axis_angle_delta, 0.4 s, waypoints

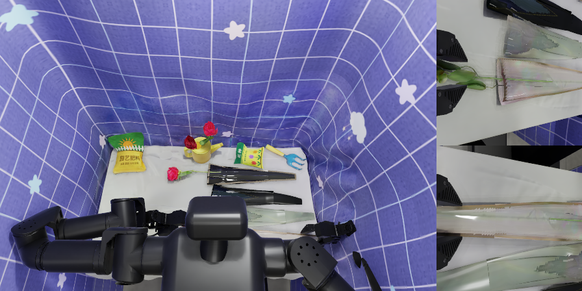R 119 -388 46, 0 44 -90, 100 0 0, 45. L 136 91 77, -1 -58 -82, -100 2 0, 35. Camera -101 -5 1235, 50 -1 -87, 0 -100 1

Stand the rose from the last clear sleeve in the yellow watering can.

right position: -0.5 -0.3 -1.4; rotation: 0.88 -0.01 -0.47 1.9; gripper: 0.0
left position: 0.0 0.0 0.0; rotation: -0.51 -0.37 0.78 0.2; gripper: 3.4
